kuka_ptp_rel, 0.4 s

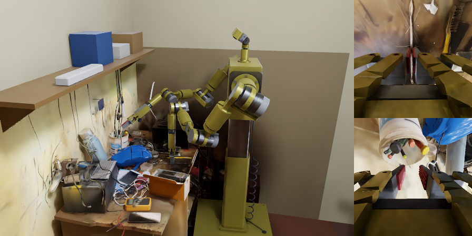R joints -54 94 -146 72 1 -45 45, 727 -37 191, 70 45 -55, -41 89 20, 29. L joints -118 -108 154 -74 -18 102 -74, 397 71 16, 0 1 -100, 10 -100 -1, 4. Camera 126 1768 928, 13 -93 -34, -99 -14 0

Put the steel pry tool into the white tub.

R: GRIP(30.1)
L: PTP_REL {A1 -0.73, A2 -0.26, A3 -0.42, A4 -2.20, A5 -0.59, A6 2.71, A7 -0.58}
L: GRIP(0.0)
